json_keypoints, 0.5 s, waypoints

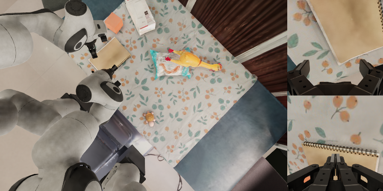R 344 231 73, 43 22 -87, -90 12 -42, 1. L 345 381 107, -15 3 -99, -41 -91 4, 85. Camera 332 -28 974, 4 5 -100, 73 -69 0
{"right": {"points": [292.0, 204.7, 177.4, 353.5, 230.1, 77.0, 334.4, 232.6, 68.2]}, "left": {"points": [363.6, 377.9, 225.1, 323.8, 333.7, 108.5, 366.7, 429.0, 104.6]}}

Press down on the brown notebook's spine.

{"right": {"points": [295.0, 208.0, 139.3, 356.7, 232.0, 38.7, 338.7, 234.5, 30.2]}, "left": {"points": [374.4, 355.7, 150.7, 297.3, 323.1, 50.2, 353.6, 409.6, 33.3]}}
